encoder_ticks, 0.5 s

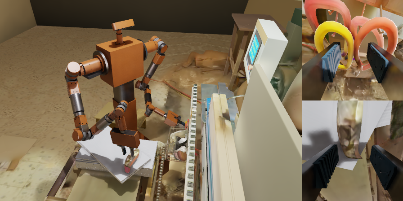R joints 139 -74 -114 -100 -142 -128 100, 466 -312 198, 14 3 -99, 89 43 14, 44. L joints -72 -109 130 -89 91 69 -99, 443 225 80, 78 47 -42, 60 -77 24, 37. Camera 1233 -819 1195, -62 55 -56, 67 75 0
3628,1201,747,905,433,588,3190,44,1232,806,3527,1034,3082,2838,919,37

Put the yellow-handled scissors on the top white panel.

3608,1353,815,844,470,726,3106,44,1232,806,3527,1034,3083,2837,918,0
